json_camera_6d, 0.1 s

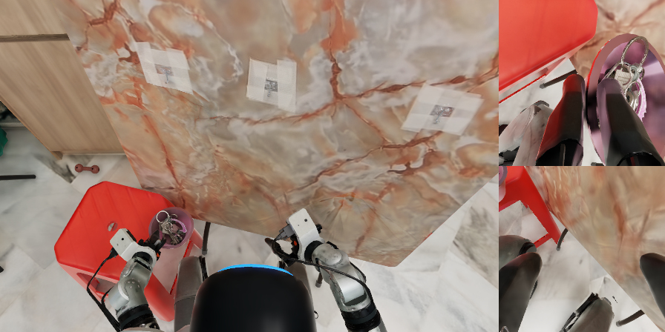R 83 157 777, -47 -20 86, 80 -50 32, 72. L -255 189 877, -4 -30 95, 66 -73 -20, 8. Camera 934, -1 -53 -85
{"right": {"position": [0.083, 0.157, 0.777], "rotation": [-0.370, -0.840, -0.398, 0.801, -0.505, 0.320], "gripper": 0.072}, "left": {"position": [-0.255, 0.189, 0.877], "rotation": [-0.754, -0.615, -0.230, 0.655, -0.728, -0.202], "gripper": 0.008}}

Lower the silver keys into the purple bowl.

{"right": {"position": [0.083, 0.157, 0.777], "rotation": [-0.372, -0.840, -0.396, 0.801, -0.506, 0.320], "gripper": 0.073}, "left": {"position": [-0.328, 0.210, 0.872], "rotation": [-0.828, -0.450, -0.334, 0.507, -0.856, -0.102], "gripper": 0.000}}
